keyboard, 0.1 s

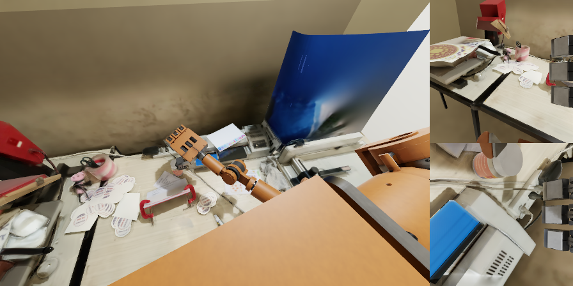R -178 631 445, -2 100 8, -1 8 -100, 76, tips -131 -43 140, -177 -128 129, -156 -160 127, -132 -186 115. L -263 512 -250, -82 56 11, -13 -37 92, 93, tips -132 47 138, -185 153 123, -160 181 122, -131 205 111. Base. Head -25 48. Camera 783, 0 76 65, 100 0 0

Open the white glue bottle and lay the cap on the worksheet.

R> a2 w1 x1 L> x1
